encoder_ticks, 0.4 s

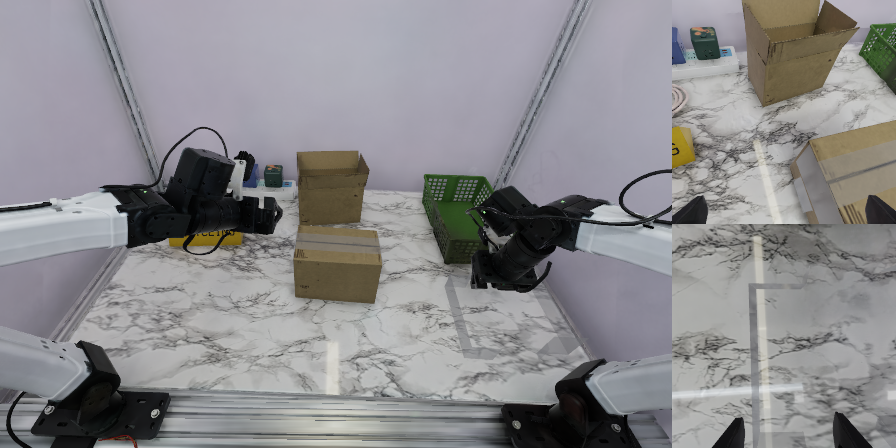R joints 30 71 53 -57 9 29, 229 -303 129, 30 -1 -95, -2 -100 1, 51. L joints -41 70 52 -15 -14 -21, 311 176 232, 77 -36 -52, -32 -93 18, 90. Camera -207 31 640, 77 -2 -64, 1 -100 5
2384,2857,2646,1403,2151,2383,51,1578,2846,2635,1882,1894,1808,90

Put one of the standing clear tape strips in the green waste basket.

2427,2897,2618,1462,2162,2433,45,1578,2846,2635,1882,1894,1808,90
